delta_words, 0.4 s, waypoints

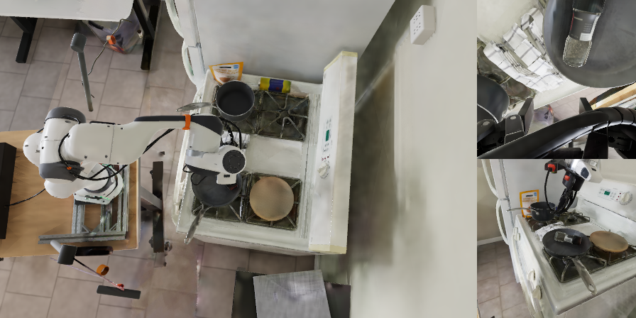R -75 1274 379, -18 93 33, -70 12 -70, 57. Camera 1457, 0 96 27, 100 0 0

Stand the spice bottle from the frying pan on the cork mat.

R right 22 down 57 near 63 tipaway 13 cw 5 tipleft 10 open 1
